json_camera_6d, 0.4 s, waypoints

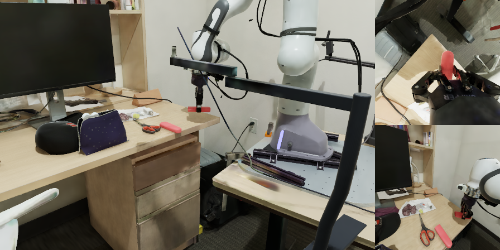R 52 -76 1427, -2 94 35, -1 35 -94, 40. Camera 481, 0 -94 -35
{"arm": {"position": [0.052, -0.076, 1.427], "rotation": [1.000, 0.025, 0.000, -0.009, 0.353, -0.936], "gripper": 0.040}}

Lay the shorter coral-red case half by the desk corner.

{"arm": {"position": [0.059, -0.081, 1.423], "rotation": [1.000, 0.005, -0.004, -0.005, 0.347, -0.938], "gripper": 0.000}}
